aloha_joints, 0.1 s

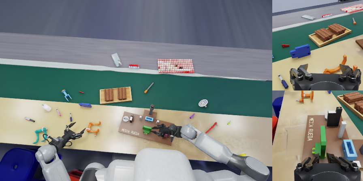R joints -14 14 -50 120 43 -19 -29, 329 -78 68, 12 69 -71, 99 -17 0, 24. L joints 96 -67 -89 -115 -6 28 73, 303 453 141, 76 -32 -57, -40 -91 -3, 89. Camera 69 37 1256, 44 2 -90, 8 -100 1
[1.668, -1.168, -1.551, -2.004, -0.102, 0.490, 1.268, 1.00, -0.248, 0.248, -0.879, 2.102, 0.744, -0.326, -0.502, 0.26]

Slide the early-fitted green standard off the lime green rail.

[1.668, -1.168, -1.551, -2.004, -0.102, 0.490, 1.268, 1.00, -0.257, 0.275, -0.886, 2.088, 0.744, -0.327, -0.485, 0.26]
